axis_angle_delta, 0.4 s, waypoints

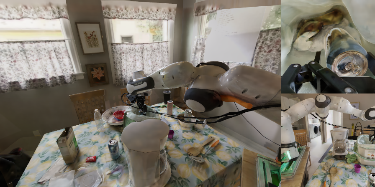R 776 -121 177, -1 -4 -100, 90 -44 1, 77. Camera 228 477 663, 63 -69 -36, -75 -66 -7

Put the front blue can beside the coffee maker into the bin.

position: 0.0 0.0 0.9; rotation: -0.32 -0.49 0.81 0.1; gripper: 7.6
